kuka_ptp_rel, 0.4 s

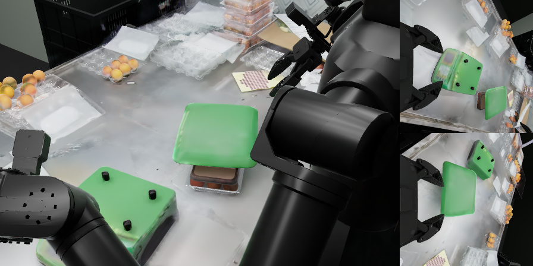R joints 4 -29 -7 -143 34 80 83, 396 -276 217, 52 39 -76, 61 -79 1, 81. L joints 3 45 22 -114 -11 46 -87, 424 391 214, 37 -49 -79, -81 -59 -1, 80. Camera -164 663 878, 52 -60 -61, -76 -66 0

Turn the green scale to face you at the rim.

R: PTP_REL {A1 -4.60, A2 6.56, A3 14.62, A4 2.28, A5 -0.08, A6 -4.82, A7 -6.44}
R: GRIP(67.3)
L: PTP_REL {A1 -22.97, A2 8.47, A3 -28.55, A4 13.96, A5 -0.23, A6 -14.44, A7 -3.66}
L: GRIP(67.3)
